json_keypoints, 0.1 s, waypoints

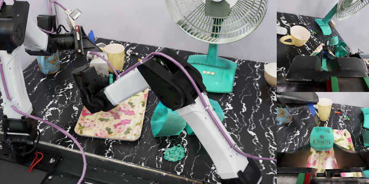R 312 190 72, 94 23 -26, 24 -97 1, 83. L 404 238 162, 61 -78 -13, -59 -56 58, 11. Camera -475 -183 714, 76 23 -61, 30 -95 0
{"right": {"points": [199.3, 162.8, 103.2, 299.6, 240.2, 71.9, 324.2, 140.5, 72.8]}, "left": {"points": [331.2, 332.2, 177.7, 394.7, 229.5, 170.7, 412.9, 246.5, 152.8]}}

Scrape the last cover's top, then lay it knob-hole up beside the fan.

{"right": {"points": [199.5, 162.4, 100.6, 304.4, 220.3, 69.0, 319.5, 160.4, 69.8]}, "left": {"points": [339.4, 340.9, 162.6, 405.8, 241.0, 151.6, 417.6, 252.1, 139.9]}}
